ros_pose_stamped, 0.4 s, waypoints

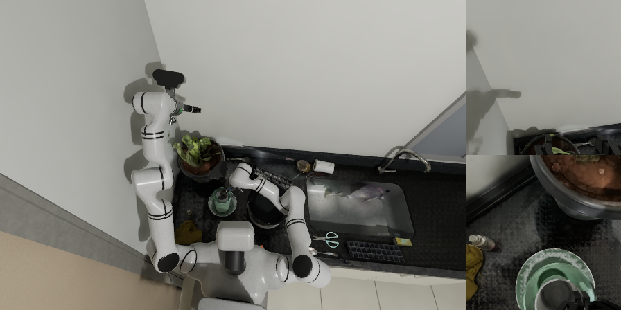R 364 76 174, 13 22 -97, 82 -57 -2, 5. L 522 228 599, 62 -10 -78, -14 -99 1, 62. Camera -110 14 1358, 50 3 -86, 9 -100 2
right_pose: {position: {x: 0.3640, y: 0.0761, z: 0.1742}, orientation: {x: -0.878, y: -0.461, z: -0.109, w: 0.067}}
right_gripper: {position: 0.0046}
left_pose: {position: {x: 0.5221, y: 0.2278, z: 0.5991}, orientation: {x: 0.941, y: -0.062, z: 0.332, w: 0.029}}
left_gripper: {position: 0.0620}

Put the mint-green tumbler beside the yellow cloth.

right_pose: {position: {x: 0.3640, y: 0.0767, z: 0.1746}, orientation: {x: -0.878, y: -0.461, z: -0.109, w: 0.067}}
right_gripper: {position: 0.0196}
